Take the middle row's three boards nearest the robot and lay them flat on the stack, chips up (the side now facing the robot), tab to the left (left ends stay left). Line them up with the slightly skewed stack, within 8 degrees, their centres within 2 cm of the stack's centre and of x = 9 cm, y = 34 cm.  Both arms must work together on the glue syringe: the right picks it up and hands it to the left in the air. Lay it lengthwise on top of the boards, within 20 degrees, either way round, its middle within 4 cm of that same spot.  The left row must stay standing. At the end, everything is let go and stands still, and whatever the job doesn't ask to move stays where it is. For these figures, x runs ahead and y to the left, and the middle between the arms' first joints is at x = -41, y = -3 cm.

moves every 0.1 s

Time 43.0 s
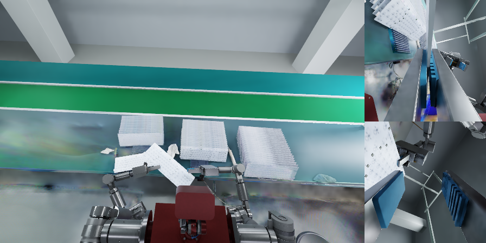C550 R524739347400493493509417446040e605756290 L473754363590514541521403486003e443759283

L405542556469453490498e500503487
L395545539473453489498e502502486
L397542520479457490498e502502487
L415534505485466492498e501501490
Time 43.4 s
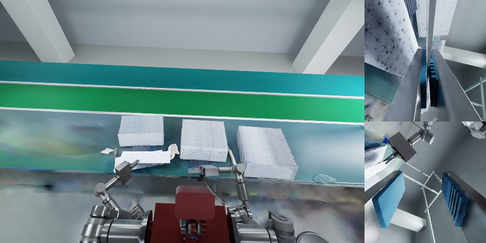C550 R524739347400493493509417445040e605756290 L435771378554526580501405530003e443760278

L448520499491480496498e500501495
L482507499497494499498e499500499
L497501500
hold
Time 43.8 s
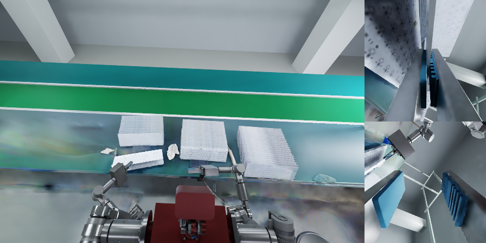C550 R524739347400493493509417445040e605756290 L422776378541531586492407537003e443760277

hold
hold
L500506500
L500512500500499501498
L500510500
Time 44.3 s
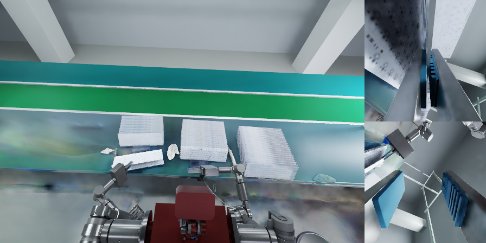C550 R524739347400493493509417446040e605756290 L421779378540531586492407536003e443760276

L500504500500499500540
L500500500500500500540e497502494
L500500500500500500527e496502494
L500501499500500500508
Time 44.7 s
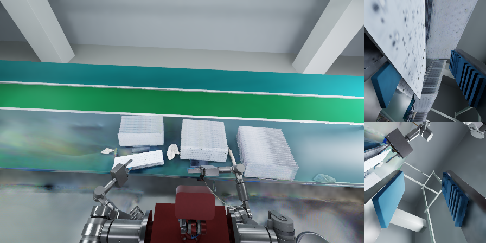C550 R524739347400493493509417446040e605756290 L421779379540530587492407536048e443760275

hold
hold
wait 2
L502500494
L503500489
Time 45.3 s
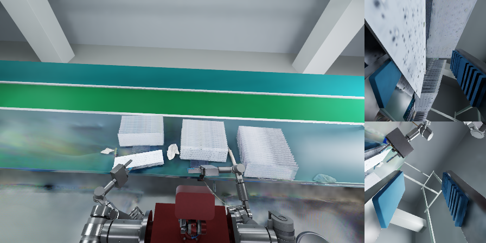C550 R524739347400493493509417446040e605756290 L422779378540530587492407536049e443760274

L503500488
L503500489
L502501490e498502484
L502501491e497502483
